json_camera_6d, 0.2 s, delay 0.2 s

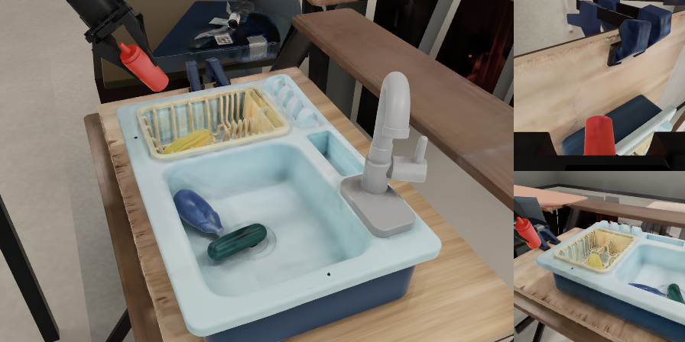R -175 -159 772, 61 72 34, 79 -61 -13, 29. Camera 460, -1 -78 -63
{"arm": {"position": [-0.175, -0.159, 0.772], "rotation": [-0.114, -0.342, 0.933, 0.785, -0.606, -0.126], "gripper": 0.029}}

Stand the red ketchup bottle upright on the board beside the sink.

{"arm": {"position": [-0.188, -0.141, 0.771], "rotation": [-0.508, 0.053, 0.860, 0.674, -0.597, 0.435], "gripper": 0.000}}
